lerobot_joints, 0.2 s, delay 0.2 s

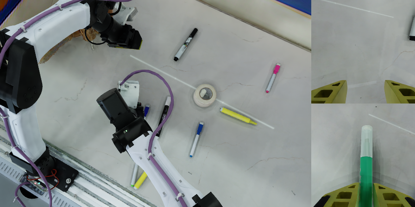R joints 64 131 97 -23 13 34, 281 183 28, 42 39 -82, 48 -86 -16, 14. L joints 3 120 94 -50 25 -9, 457 261 67, 23 -41 -88, 12 -89 44, 39. Camera 148 2 758, 24 13 -96, 48 -88 0
{"right_j1.pos": 64.1, "right_j2.pos": 130.9, "right_j3.pos": 97.4, "right_j4.pos": -23.4, "right_j5.pos": 12.5, "right_j6.pos": 34.5, "right_grip.pos": 15, "left_j1.pos": 3.4, "left_j2.pos": 119.9, "left_j3.pos": 94.0, "left_j4.pos": -49.7, "left_j5.pos": 25.4, "left_j6.pos": -8.8, "left_grip.pos": 42}

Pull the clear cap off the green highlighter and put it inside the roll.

{"right_j1.pos": 46.5, "right_j2.pos": 113.2, "right_j3.pos": 78.8, "right_j4.pos": -16.9, "right_j5.pos": -35.7, "right_j6.pos": 24.7, "right_grip.pos": 0, "left_j1.pos": 4.4, "left_j2.pos": 121.0, "left_j3.pos": 95.4, "left_j4.pos": -61.8, "left_j5.pos": 39.2, "left_j6.pos": -14.8, "left_grip.pos": 42}
